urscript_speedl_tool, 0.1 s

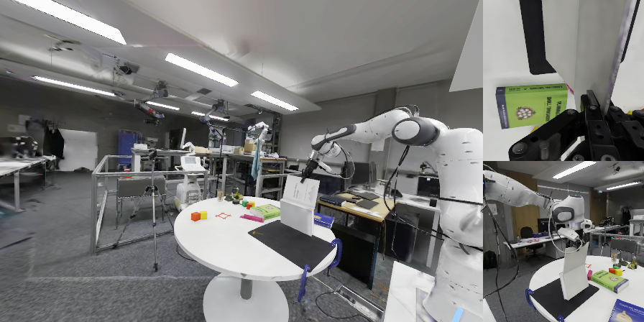R 440 186 1075, -37 93 6, -73 -25 -64, 4. Camera 547, 1 7 100, 100 -8 0

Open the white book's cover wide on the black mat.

speedl(in_tool([0.004, -0.122, -0.021, 0.00, 0.00, 0.00]), a=5)
rq_move(255)
